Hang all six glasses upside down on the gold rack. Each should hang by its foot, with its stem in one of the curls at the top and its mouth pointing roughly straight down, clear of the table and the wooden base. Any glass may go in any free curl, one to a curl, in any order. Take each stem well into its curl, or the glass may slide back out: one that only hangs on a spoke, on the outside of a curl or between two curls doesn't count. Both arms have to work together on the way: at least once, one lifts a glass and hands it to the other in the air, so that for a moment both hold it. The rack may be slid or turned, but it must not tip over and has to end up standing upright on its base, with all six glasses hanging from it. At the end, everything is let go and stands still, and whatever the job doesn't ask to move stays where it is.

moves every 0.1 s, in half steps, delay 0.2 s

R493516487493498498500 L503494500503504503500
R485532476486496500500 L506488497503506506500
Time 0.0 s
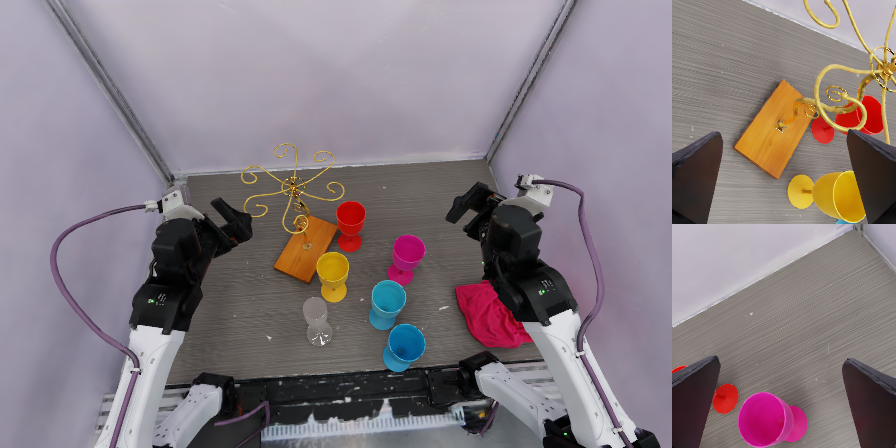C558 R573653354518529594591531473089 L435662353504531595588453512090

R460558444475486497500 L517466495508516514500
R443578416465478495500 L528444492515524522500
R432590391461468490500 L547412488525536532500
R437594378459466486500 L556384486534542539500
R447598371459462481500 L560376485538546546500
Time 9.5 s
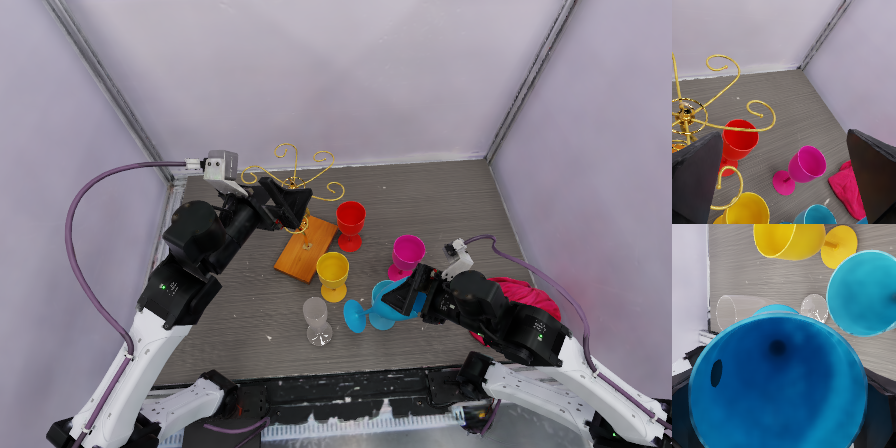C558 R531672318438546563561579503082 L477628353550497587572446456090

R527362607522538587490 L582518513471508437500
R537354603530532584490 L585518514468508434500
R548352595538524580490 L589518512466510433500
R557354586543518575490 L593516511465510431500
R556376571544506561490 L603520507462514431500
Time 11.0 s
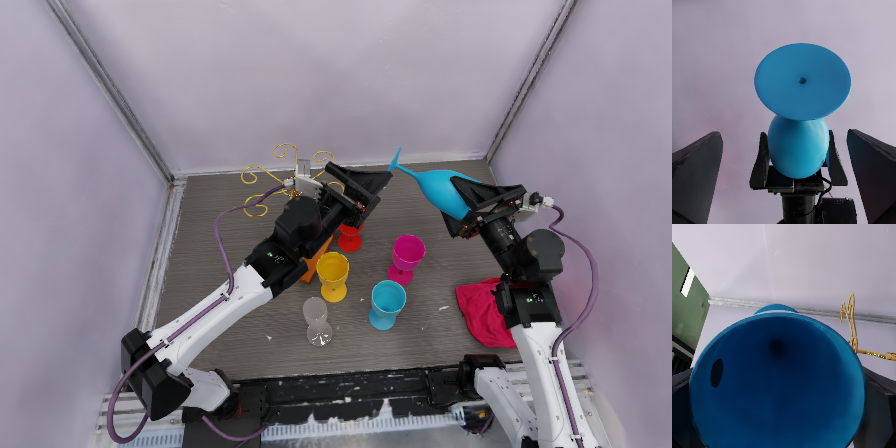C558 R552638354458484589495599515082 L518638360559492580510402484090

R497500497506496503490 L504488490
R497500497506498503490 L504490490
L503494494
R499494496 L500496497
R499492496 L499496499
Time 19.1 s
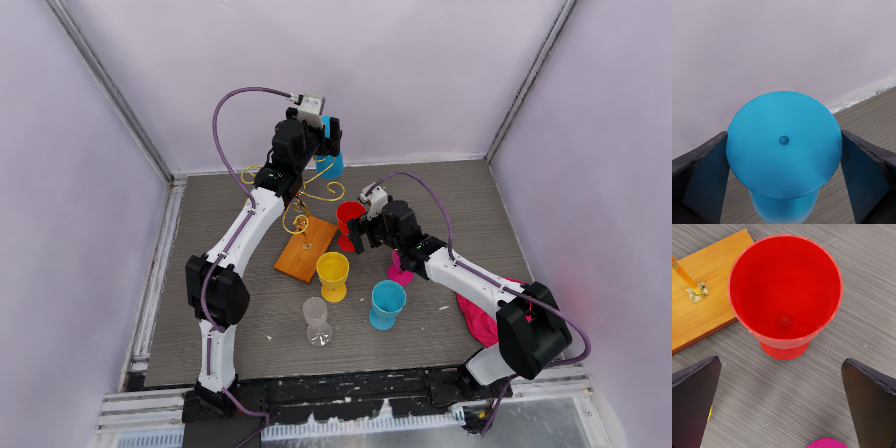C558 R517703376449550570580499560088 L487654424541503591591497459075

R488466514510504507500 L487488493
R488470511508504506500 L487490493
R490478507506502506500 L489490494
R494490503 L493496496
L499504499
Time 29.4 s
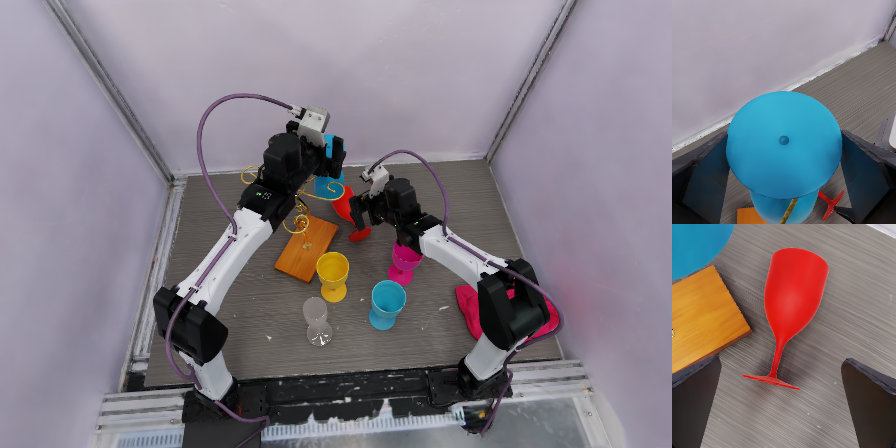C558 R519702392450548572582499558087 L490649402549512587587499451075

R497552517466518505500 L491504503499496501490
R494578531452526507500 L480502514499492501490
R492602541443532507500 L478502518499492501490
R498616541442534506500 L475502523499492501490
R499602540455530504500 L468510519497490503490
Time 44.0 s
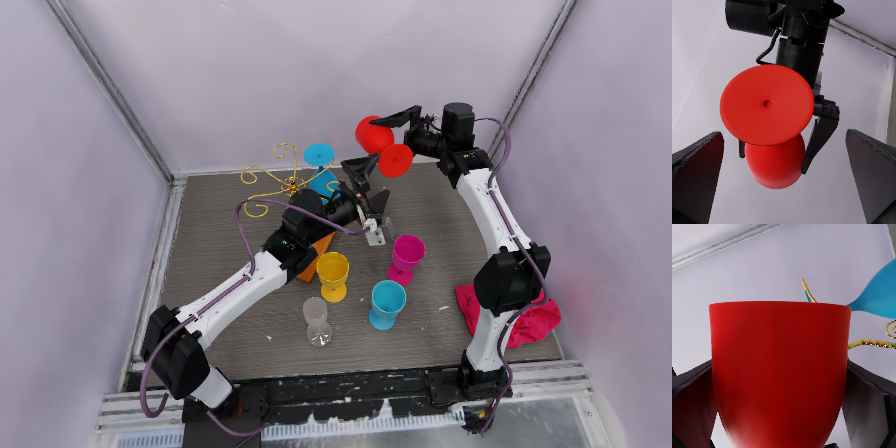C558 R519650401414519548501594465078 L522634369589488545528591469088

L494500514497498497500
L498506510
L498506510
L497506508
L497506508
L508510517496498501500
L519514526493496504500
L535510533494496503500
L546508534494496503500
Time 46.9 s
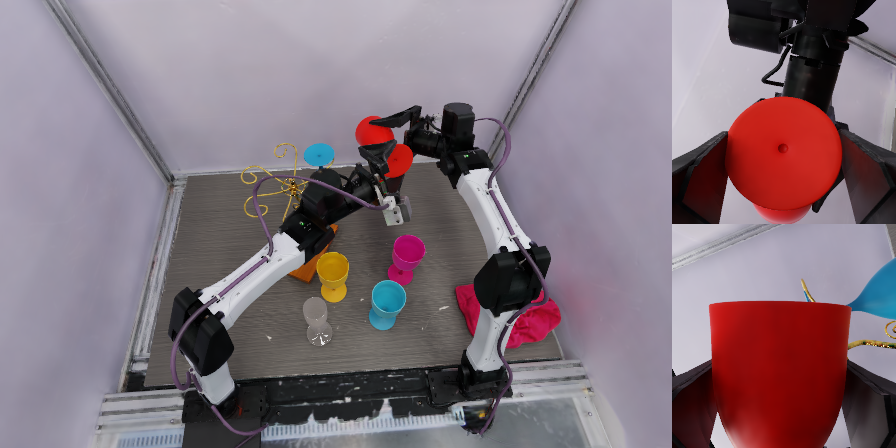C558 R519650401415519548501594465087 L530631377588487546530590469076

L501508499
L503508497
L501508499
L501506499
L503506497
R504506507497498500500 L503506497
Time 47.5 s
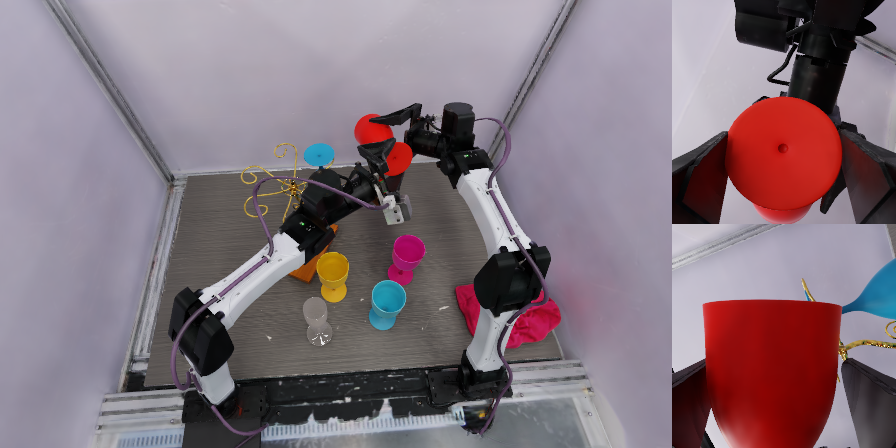C558 R519650401415519549501594465088 L529631377588487546530590469076

R511512514 L501506499
R527524543 L501506499
R544540566 L501506499
R553550576497500494500 L498506504496502501490
R556556574502502490500 L494506508494500503490
R547554532511506473500 L467500535489496503490
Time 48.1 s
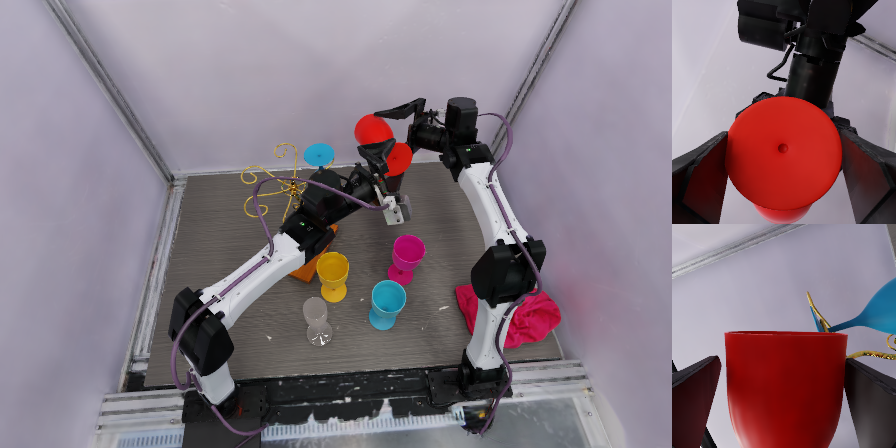C558 R526654413416519551500594465088 L530632377588487546530591469076

R540548495519510459500 L438492559484490501490
R534554451527510441500 L397478592480482497490
R535558423530510427500 L371460611479478492490
R537552391535504417500 L357458608473478489490
R534544376540498412500 L356466601466480488490
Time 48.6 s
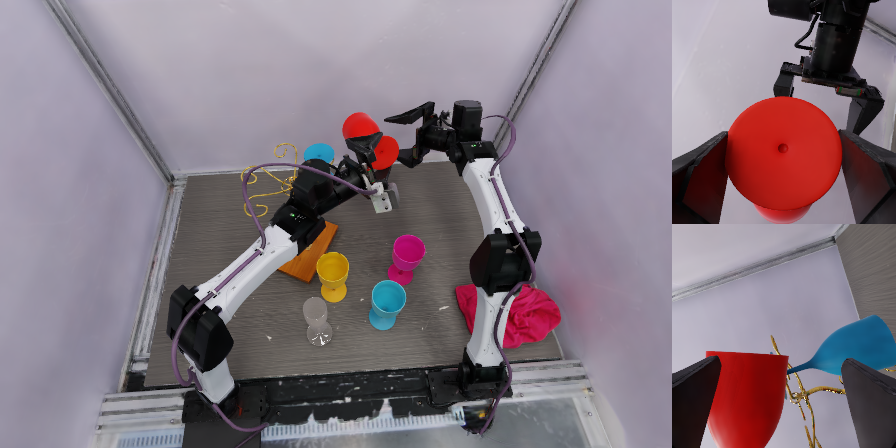C558 R534667412427536558522593470088 L514631391583491555533588465076

R536554364539490408500 L356488590457482483490
R533570361535484403500 L354506584450482479490
R539580358532478400500 L351526575441482473490
R549586357531474399500 L350538568436482470490
R553584353531466399500 L353548557430484461490
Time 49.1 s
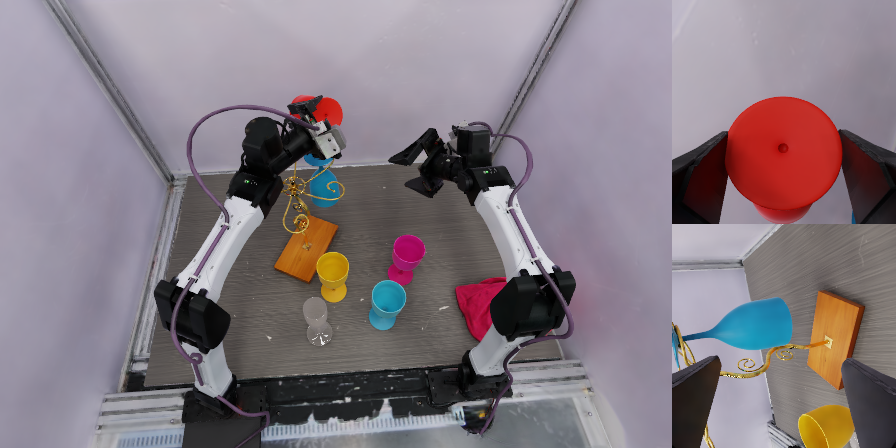C558 R540673389445553564563577490088 L486628410573495568547576455076

R556580353529462400500 L360556547425486456490
R555576357531456405500 L373568532421488448490
R554578363528454407500 L385578524418490446490
R550574381525456419500 L405580510422492444490
R545568396522458427500 L421574504429492446490
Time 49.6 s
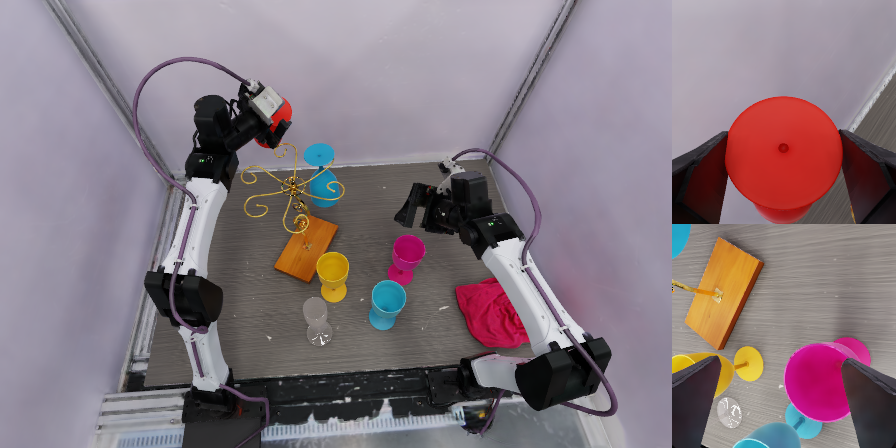C558 R548684361462565566592534519088 L456640423563508577568541439076

R531564431517468445500 L449554490445494456490
R522564457512474458500 L471530481461496465490
R510564482504484472500 L497506467477498478490
R504562499499490482500 L512496461488502487490
R500542506499494490500 L509488463493502493490
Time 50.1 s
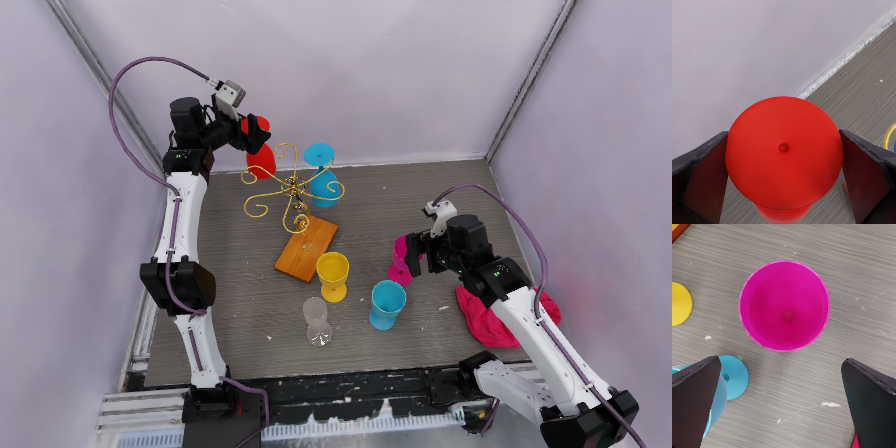C558 R552694347469569565592503540088 L444657424562520576578501437076

R498528507500496494500 L508462468
R498520504500498494500 L505440473510502496490
R499518501500496494500 L506440475511502497490
R500520500500498494500 L506444475510502499490
R501520499500498494500 L506448478509502497490
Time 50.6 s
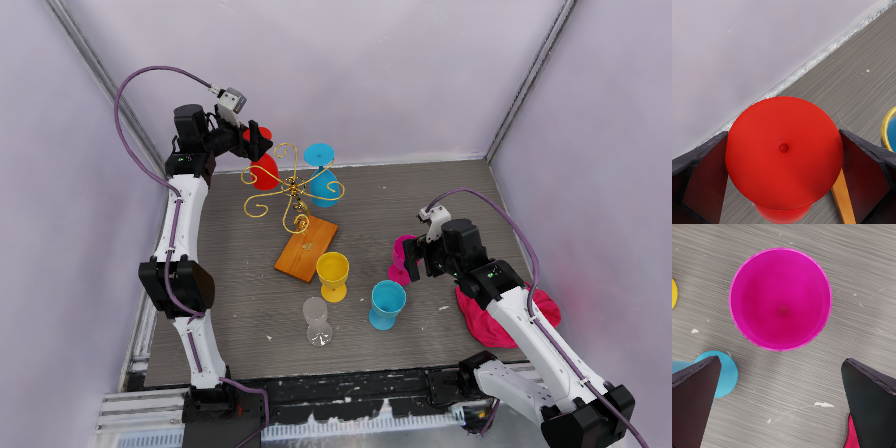C558 R552696348470569565591502541088 L445660423562523575578497437076

R500518497 L503456480507502499490
R500510497 L503470486
R500502500 L503486494
hold
L500504503
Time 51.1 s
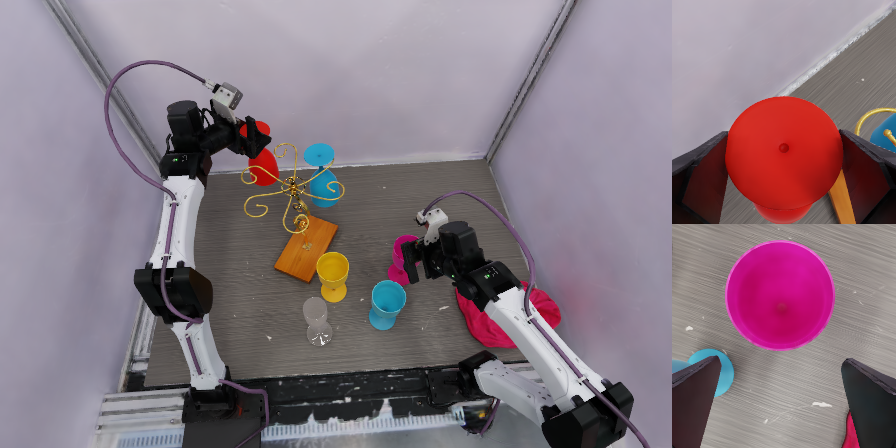C558 R552698348471570565591499542088 L445653420562519576577499437076

L500504503
L500504503
L500504503
L498504504
L498508504
L498512504
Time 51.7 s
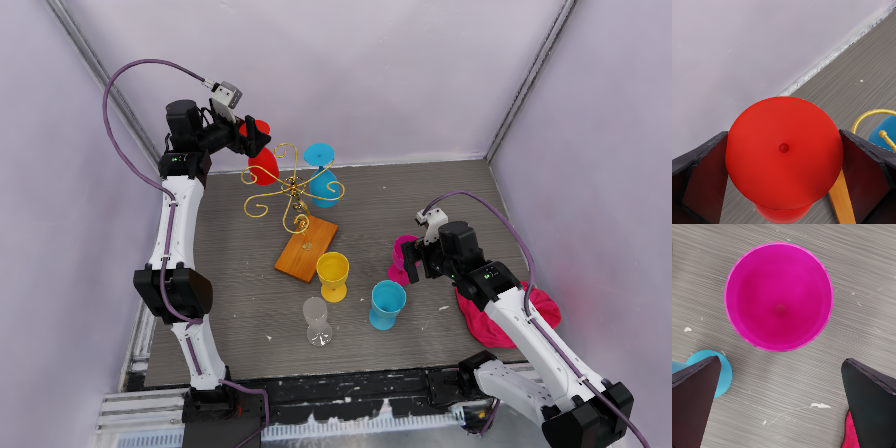C558 R552698348471570565591499542088 L445651419562518576577500437076

L500516506
L500514506
R493506513503500503500 L510508490499504499490
R488510525506500503500 L522500477501508499490
R481524538506500503500 L532496456503512500490
R478532546506500503500 L541482436507514502490
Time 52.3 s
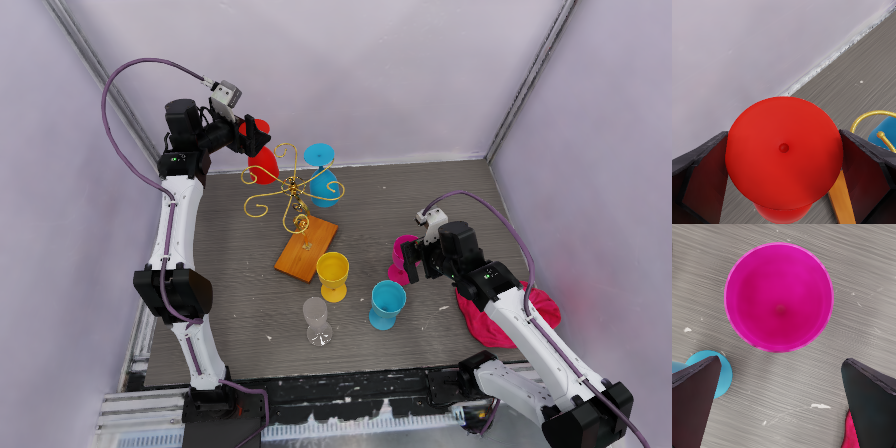C558 R552699349471570566591499542088 L446654419563520575577498436076

R479536545 L550458422513516502490
R481532541 L553442416517516503490
R482526539506500503500 L557452418514518503490
R482522539506500503500 L554476424508518503490
R485524536 L545490449506512506490
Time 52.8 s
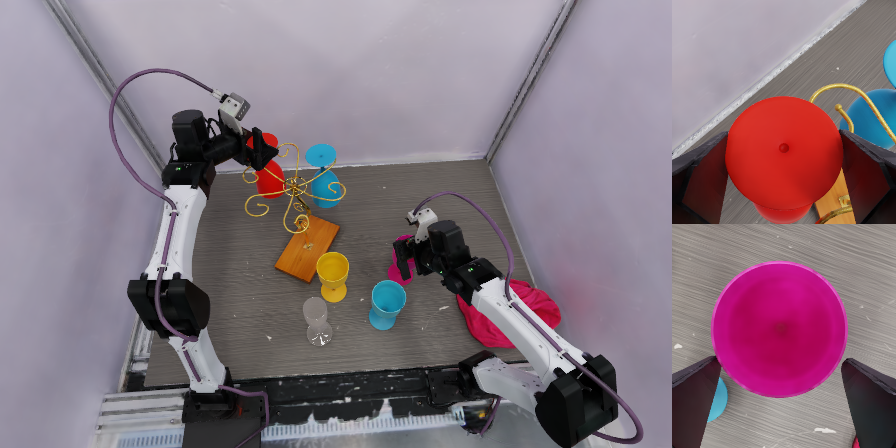C558 R549707355471570565591499542088 L454653408568521570572497431076

R486526532 L537494473505508509490
R489524527503500503500 L538492488505508509490
R489522524501500501500 L538494494504506510490
R494512517 L531488504505504509490
R496506510 L527492513505502509490
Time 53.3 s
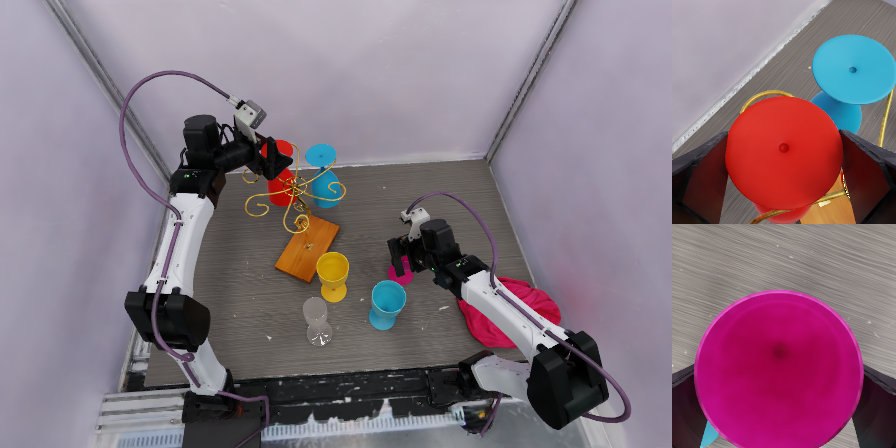C558 R547714359471570565591499542088 L463652402573522564566498425076

R498500504 L514504515503502506490
R498498504 L504508510501500501490
R500498503500500500472 L498508504
R500498503500500500472 L497502503
R500498503500500500479
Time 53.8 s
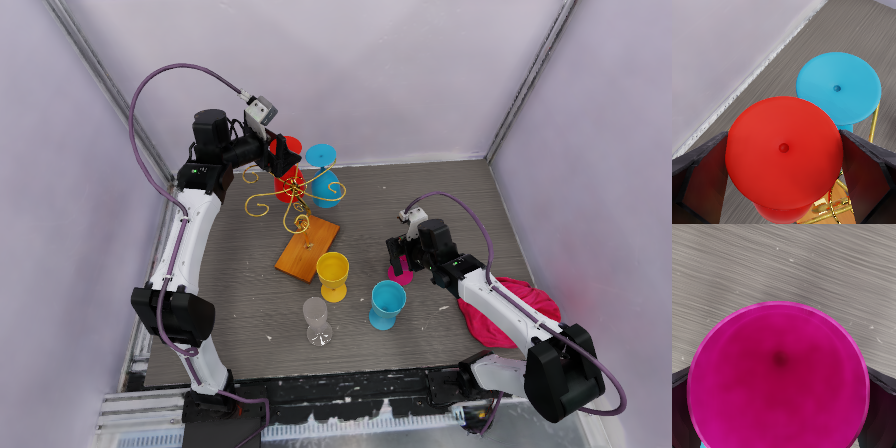C558 R547715360471570565591499542080 L467650403575522563564501424076

R500498503500500500481 L499504501
R500498503500500500481
R500498503500500500481
hold
L497496500
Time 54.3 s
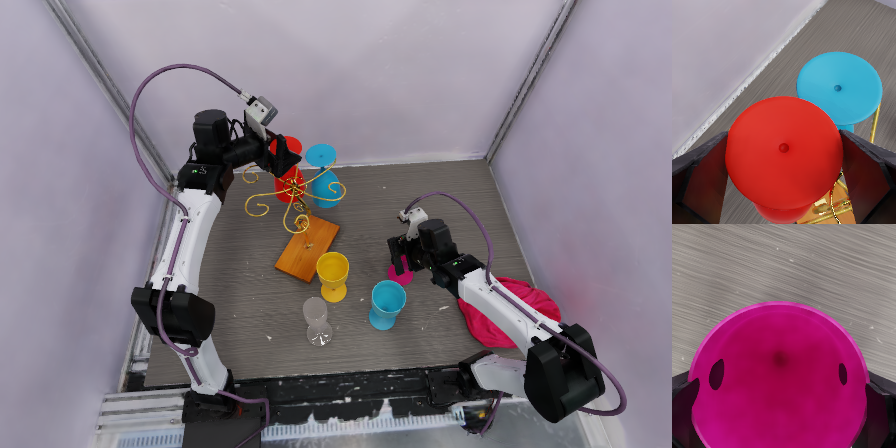C558 R547715360471570565591499542079 L467651403575522563564500424076

L503494509501500504490
L507498516500498508490
R500494497497500500490 L508498528500498508490
R503492492494500497490 L506504538498498507490
R503470489492500497490 L495514544494496503490
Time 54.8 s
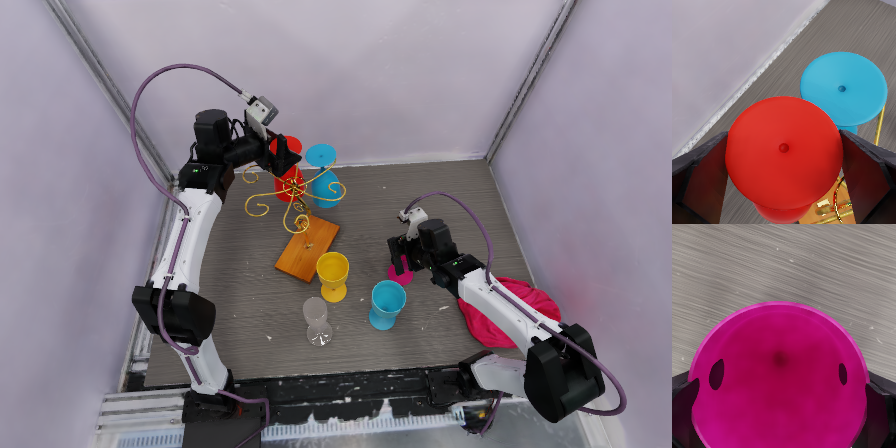C558 R547715360471570565591499542079 L468649405574521564565503424076

R505450485492500497490 L483516546492492500490
R503426492 L481512541493492498490
R503412494500500500490 L477506533494492497490
R503420494501500501490 L481502521497496497490
R502430496504500502490 L490502512
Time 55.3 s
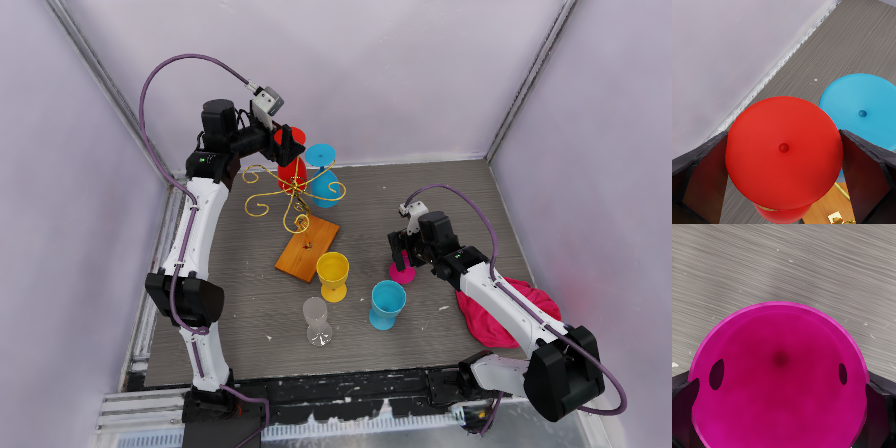C558 R546705361471572563591499542079 L469650412573522564565503424076

R502452493 L491502508
R502466493504500502490 L491502508
R503474494 L483500511500498497490
R502478496 L476498512500498494490
R502478496 L469496513500496494490
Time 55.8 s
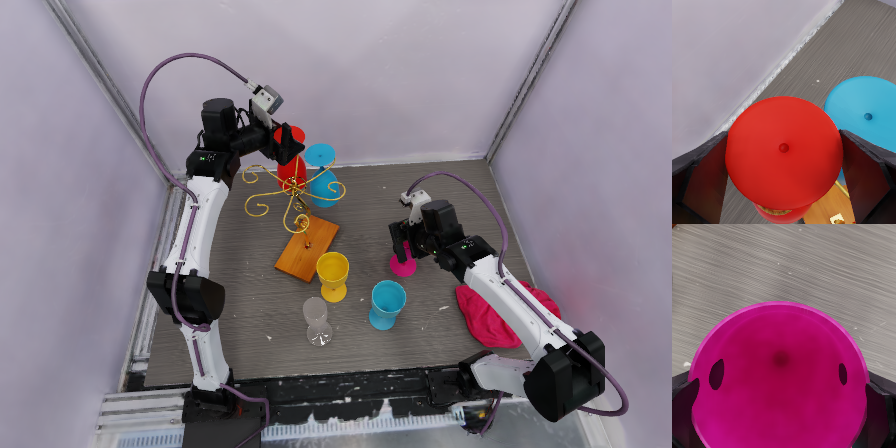C558 R546700361471572563591499542079 L468650412573521564565503424076

R502476496506500503490 L463498513499494493490
R502476496506500503490 L463502508499494493490
R500478497506500503490 L467504501499496493490
R500480500 L475500488499498493490
R500488500 L478478477503498492490
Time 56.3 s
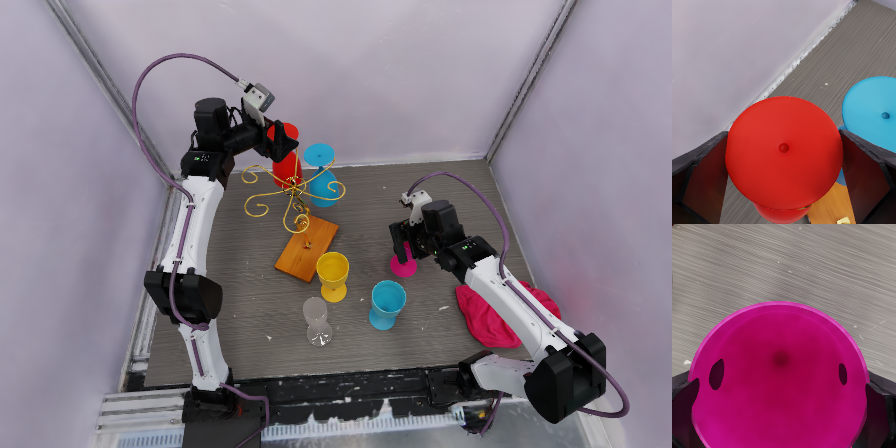C558 R547698361471571564591499542079 L463653414572521566568500427076

L478462471509498492490
L481458468510500493490
L487472474510500493490
L489492483507502496490
L492510488
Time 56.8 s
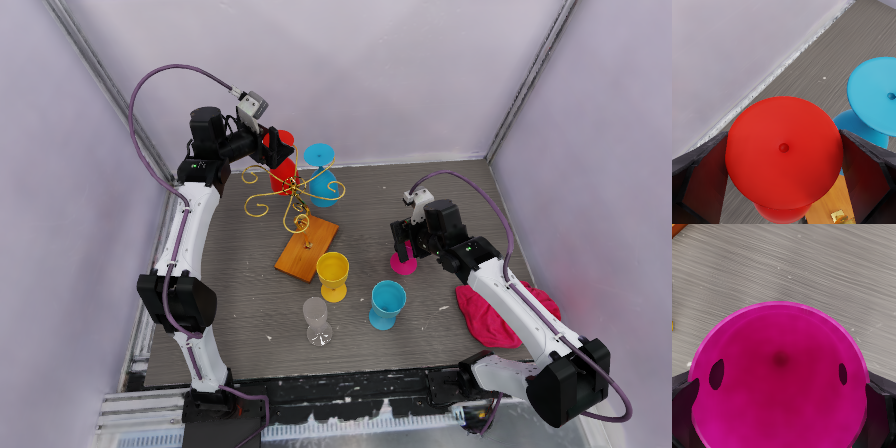C558 R547697361470570565591499542079 L461653411571518568569499428076

L492518494
L496516493501500499490
L500506492501500499490
L499498490
L499498490
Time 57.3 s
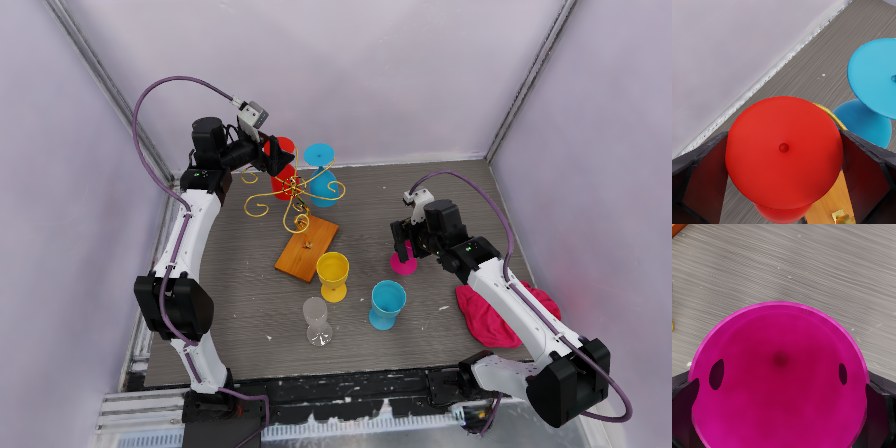C558 R547697361470570565591499542079 L461658411572518567569499427076

L497498491
L497498491
L497498491
L497498491
L499498493
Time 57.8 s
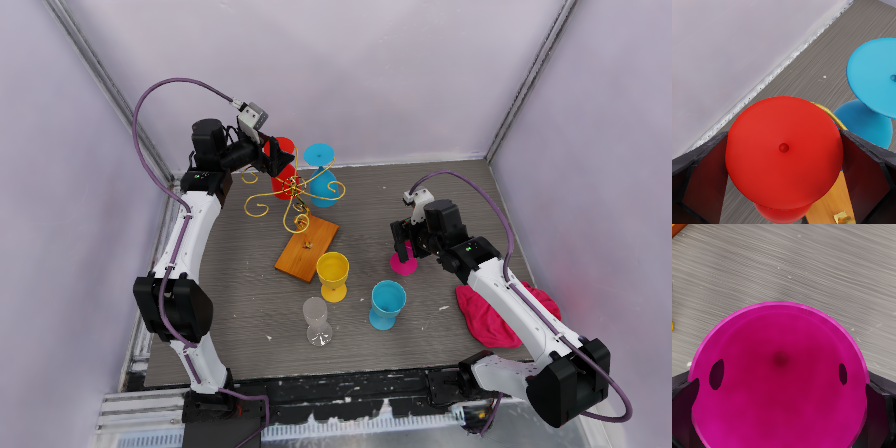C558 R547697361470570565591499542079 L461658410572517568569500427076

L499498493
L499498493
L499498496
hold
hold
hold
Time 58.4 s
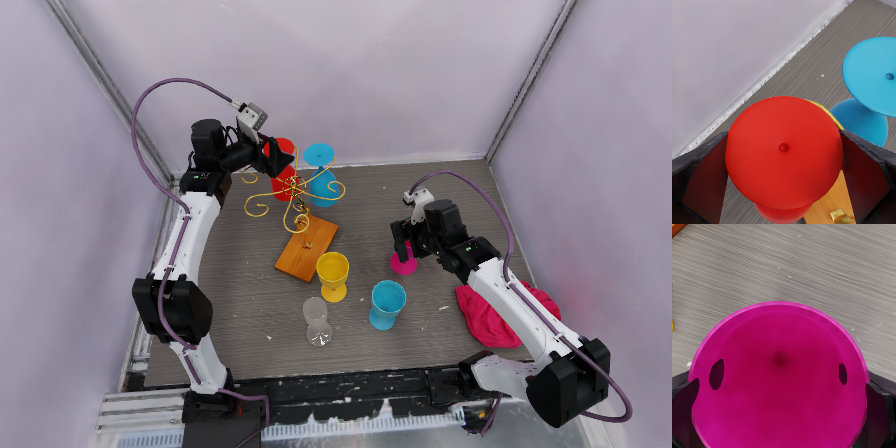C558 R547697361470570565591499542079 L461658409572518567569498427076

hold
hold
hold
L499498501500500500514
L499498501500500500514
L499498501500500500512
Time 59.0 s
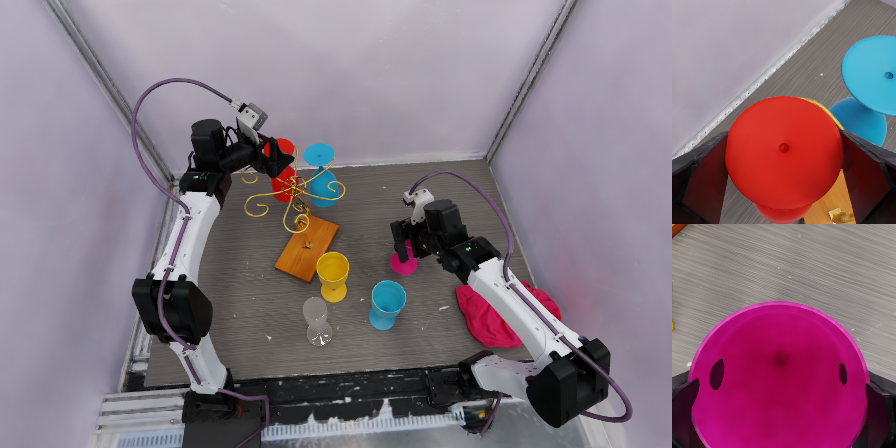C558 R547697361470570565591499542079 L461658409572518567569498427076

hold
hold
hold
hold
hold
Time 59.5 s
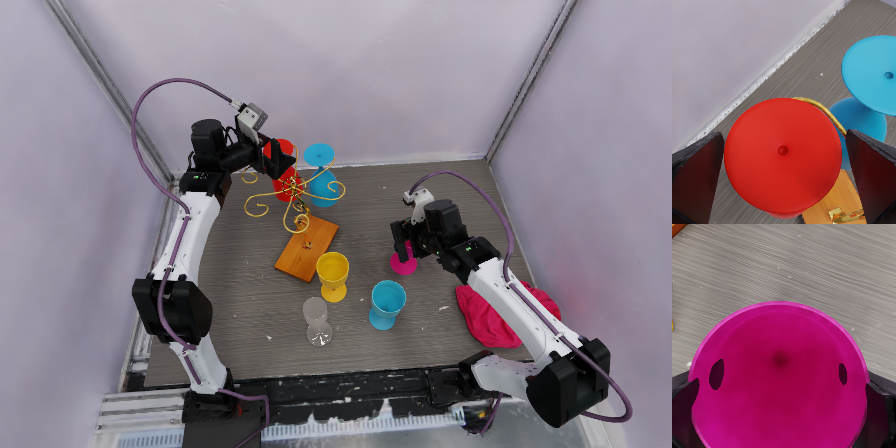C558 R547697361470570565591499542079 L461658409572518567569498427088

L501496501
L501496499497500500500
L502496496492500500500
R499498501 L500476497489498500500
R497498503500502503490 L497458500487496498500
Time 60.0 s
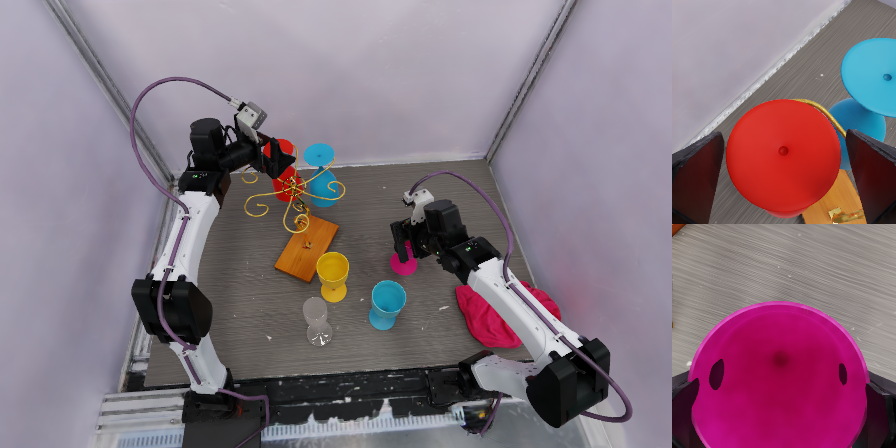C558 R547697360471570565591499542079 L461655409572518568569498428088

R494486503501510516490 L506450503486484494500
R490472504502518526490 L513464505480472488500
R486440502509530550490 L543490484467454474500
R480410502514540570490 L573498464463442461500
R482384501516544587490 L595498423462438448500
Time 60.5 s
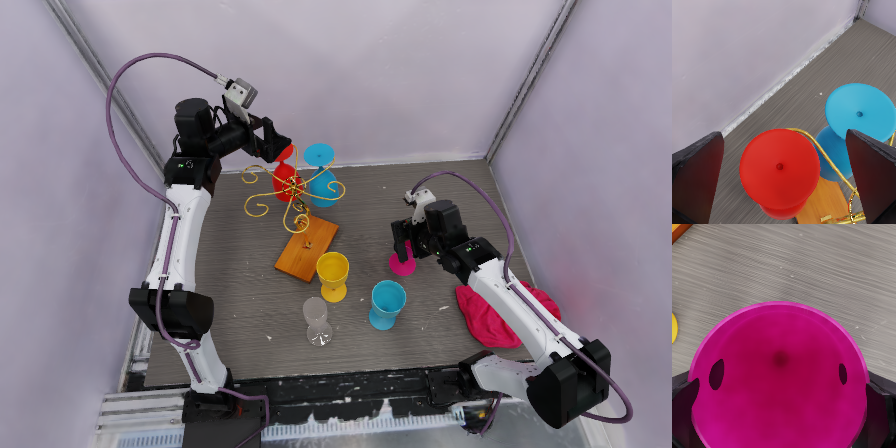C558 R546696360469568566593506537079 L460641407566515574575494435088

R484368501516546595490 L592480393470432440500
R486366500514542599490 L574466380481432430500
R483370494512536602490 L560460383488430423500
R483370491510530604490 L548470382491436415500
R485366487510524606490 L544480381492440408500
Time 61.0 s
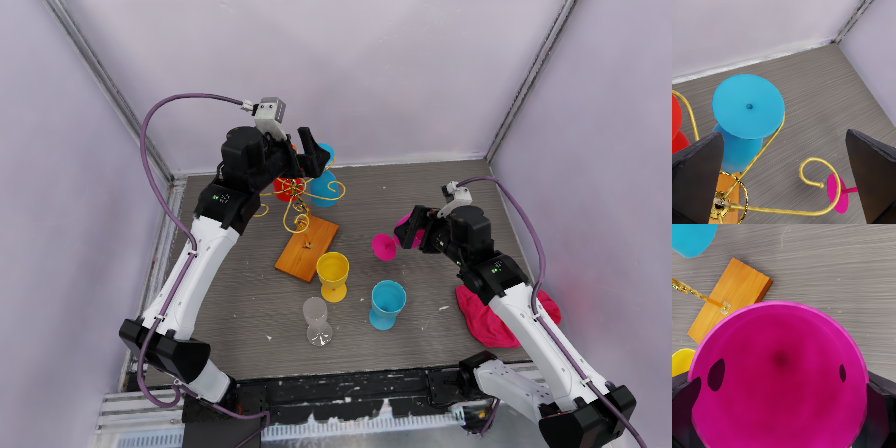C558 R543676357460542581585549517079 L483640382548515586582457462088

R485364481507516606490 L534490379490450402500
R486364477506508605490 L524490378491456398500
R482370467503498599490 L511490384491464395500
R478378460502488595490 L507496388490470396500
R472394450499478583490 L505506398487478402500
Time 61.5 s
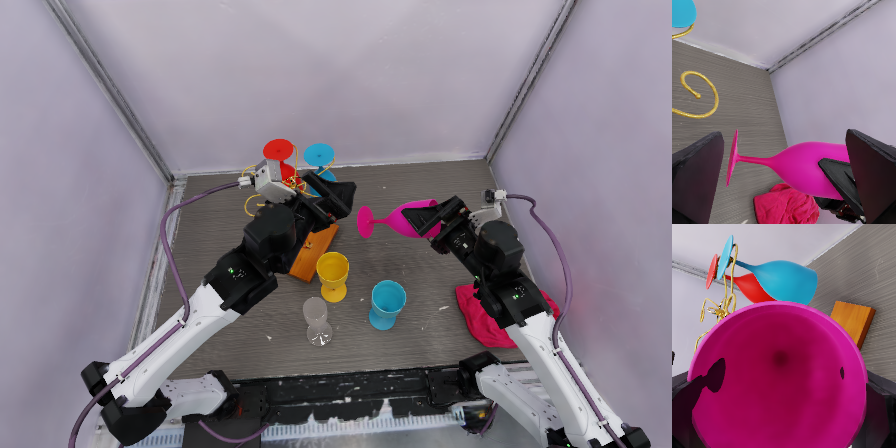C558 R540656351453513587546588512079 L495638351534501594553417481088

R469406444498470574490 L507514408485486409500
R469428450497472555490 L510524441486492430500
R471446458498474541490 L515528466487496449500
R481468477499484523490 L514528500491494473500
R488482490501490513490 L517534517493494490500
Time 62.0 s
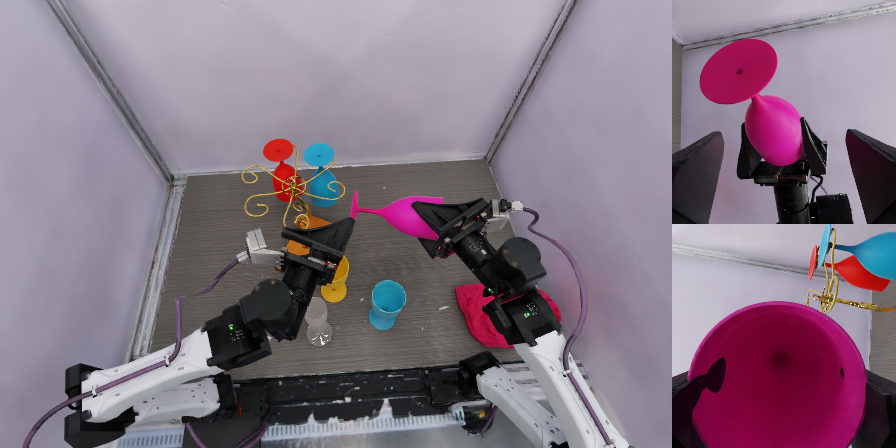C558 R535642342443493582507599513079 L499637332530492595507401489088

R493488498501496507490 L518536519496496501500
R496490501503498506490 L519542515497496506500
R496490501 L515540513496496507500
R496488501 L514536509497496506500
R496488501 L514538509497496508500
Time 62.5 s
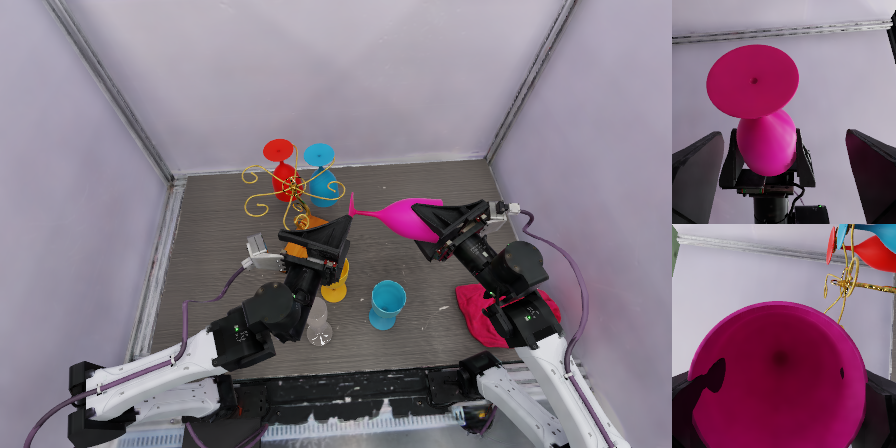C558 R534641341440491580503599513079 L500636333528491595499400491088

R496488501 L514540509497496508500
R499490501 L513538507497498508500
R500494500 L508528506497498508500
L501512501
hold
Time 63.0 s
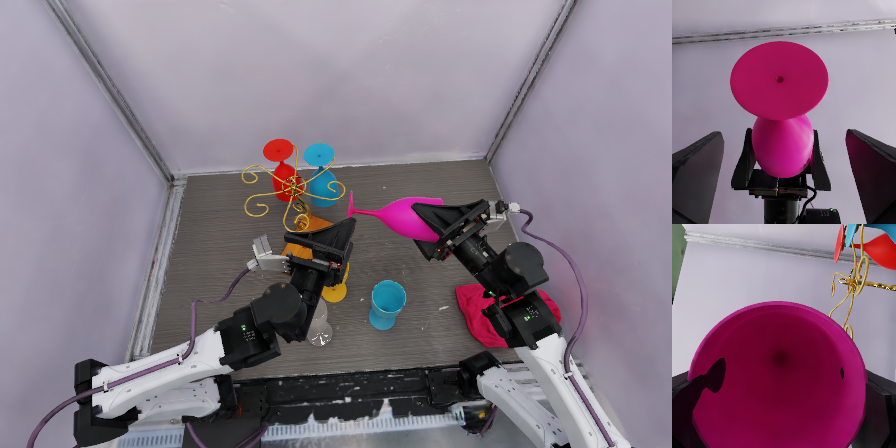C558 R534639340440488579500599515079 L502641334528493596502400492088

hold
hold
hold
hold
L501492507500504500500
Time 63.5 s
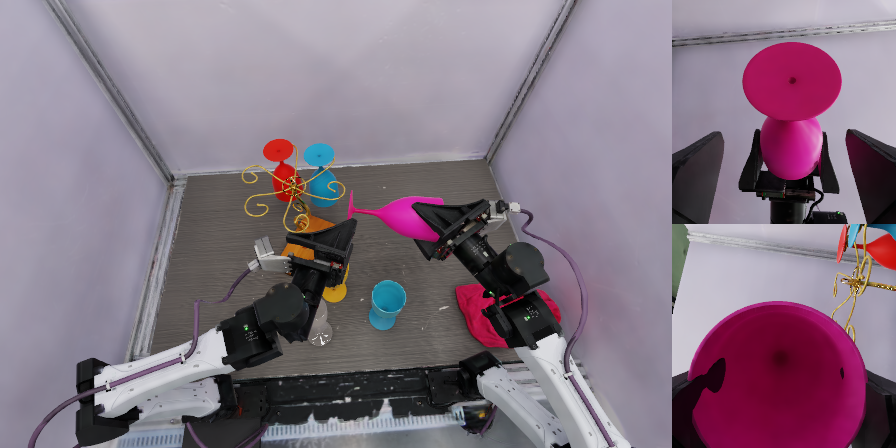C558 R534639340440488579500599515079 L502641334527493596502400492088

L502488514
L498484527
L498480532
L501480524500504497500
L503482511
L506484500502504496500
L507484499502504496500
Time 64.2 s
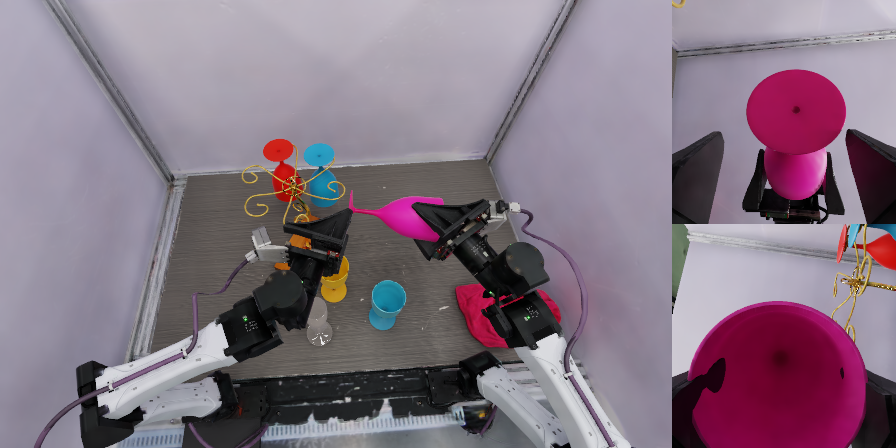C558 R534639340440488579500599515079 L500642339526494596504400493088

L506484500
L506484500
L510472507503506492500
L515462516503506489500
L515462530503506489500
L516468540504504490500
